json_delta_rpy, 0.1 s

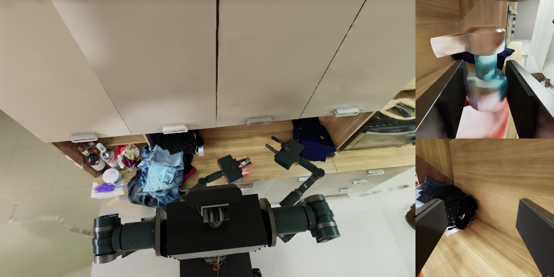R 438 -359 303, 71 70 -1, 70 -71 1, 56. L 380 -231 200, 35 -94 -6, -94 -35 -1, 28. Camera -135 19 1393, 50 -3 -86, -10 -99 -2

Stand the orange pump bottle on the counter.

{"left": {"position": {"x": 0.7, "y": 0.2, "z": -3.1}, "rotation": {"roll": -0.1, "pitch": 0.2, "yaw": 0.1}, "grip": 0.00}}
